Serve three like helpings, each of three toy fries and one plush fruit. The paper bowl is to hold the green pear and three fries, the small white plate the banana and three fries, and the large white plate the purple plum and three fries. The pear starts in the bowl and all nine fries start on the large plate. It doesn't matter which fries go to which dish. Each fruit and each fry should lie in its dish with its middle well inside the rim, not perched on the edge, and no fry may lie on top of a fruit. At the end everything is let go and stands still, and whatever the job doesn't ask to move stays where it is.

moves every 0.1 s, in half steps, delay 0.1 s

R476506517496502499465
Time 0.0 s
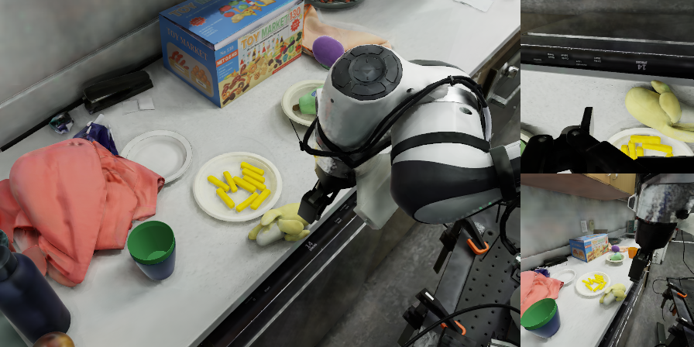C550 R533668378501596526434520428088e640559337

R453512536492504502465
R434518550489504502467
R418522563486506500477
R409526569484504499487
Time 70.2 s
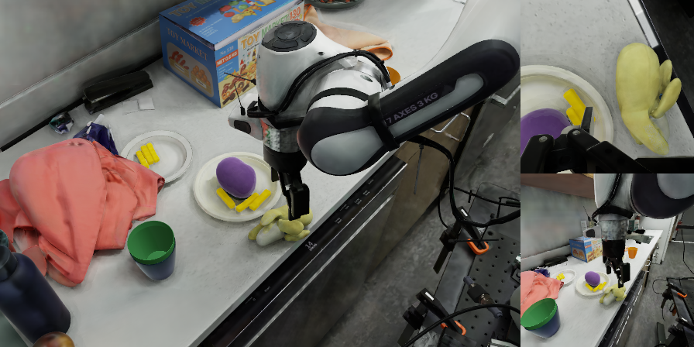C550 R515683387502600500531500405088e616561357

R515494486
R510494490
R506496492
R505496493
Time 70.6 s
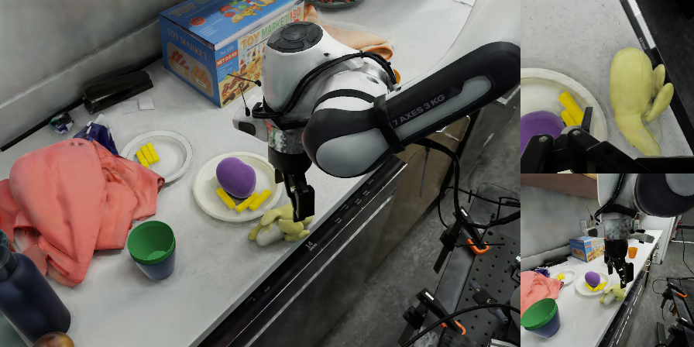C550 R517682386502600500532500405088e617561355

R503498492
R503498492
R505498493
R505498496
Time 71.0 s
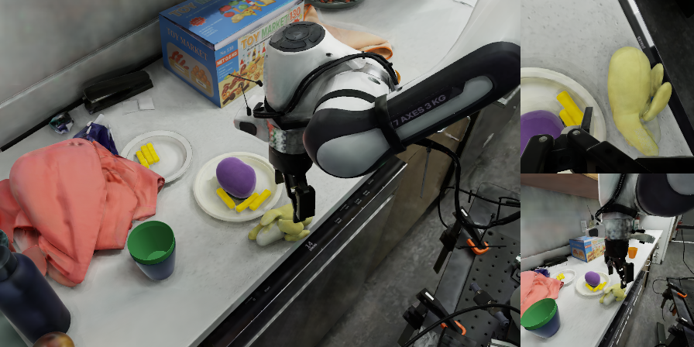C550 R517682385501600499531499405088e618561355

R504498498
hold
hold
hold
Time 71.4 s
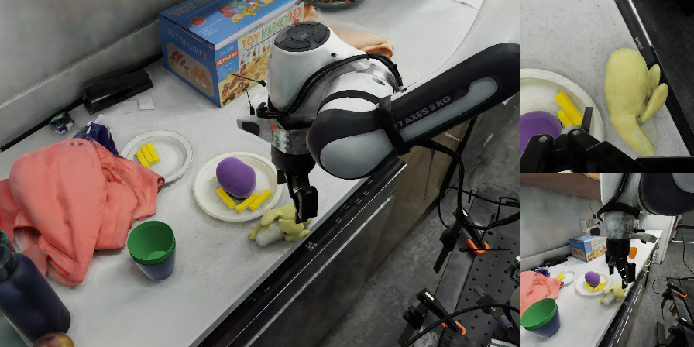C550 R518682385500600500531500405088e618560354

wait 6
R497528501
R497550501
R497566501500498500500
R497558501
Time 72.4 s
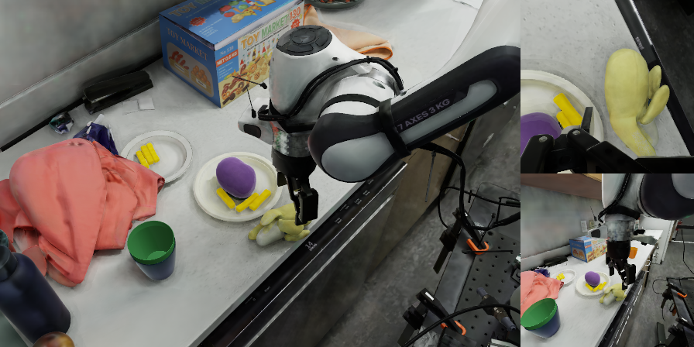C550 R518686384499600499532499405088e617561355

R496552502
R495546504
R494540505
R495538504
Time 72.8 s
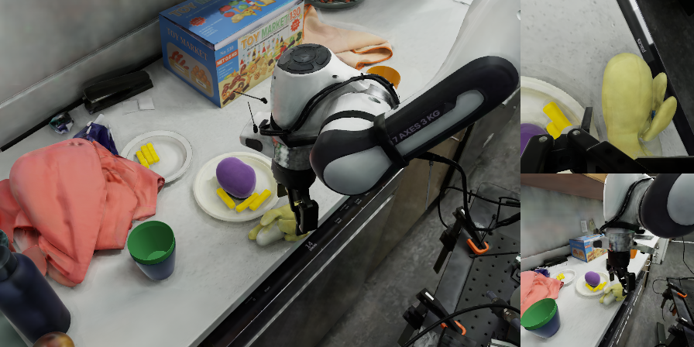C550 R518692384499600499533499406088e615562358

R497534505
R497532505
R497530505
R497530505
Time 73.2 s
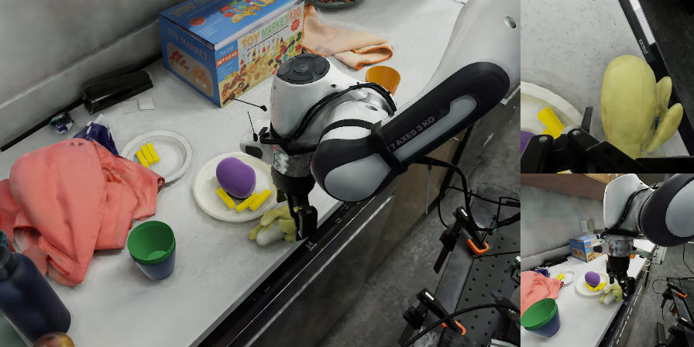C550 R518695384499600498533499406088e613562360

R498528506
R498522506
R497518508
R497512508
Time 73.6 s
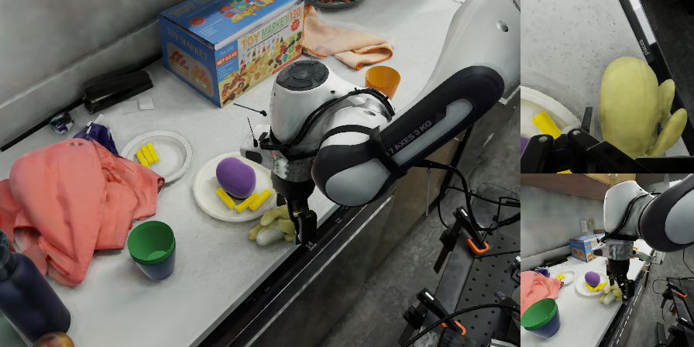C550 R518698384499600498533499406088e612563361

R497510508
R497510508
R497510508
R498508506
